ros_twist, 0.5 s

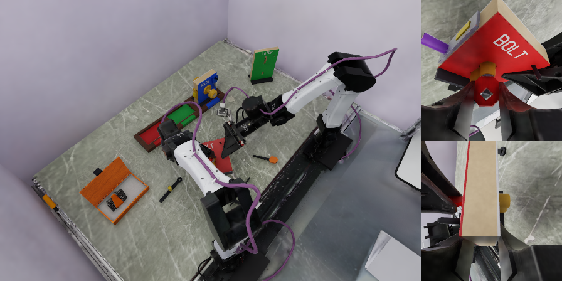R 232 58 115, 37 83 -42, 23 -52 -82, 30. L 244 122 139, 7 -54 -84, 6 -84 55, 32. Camera -47 446 939, 36 -41 -84, -75 -67 0

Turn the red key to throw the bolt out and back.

right_twist: {linear: {x: -0.003, y: 0.000, z: -0.001}, angular: {x: 0.03, y: -0.04, z: -0.07}}
right_gripper: {position: 0.000}
left_twist: {linear: {x: 0.000, y: 0.003, z: -0.002}, angular: {x: -0.16, y: 0.37, z: 0.59}}
left_gripper: {position: 0.000}
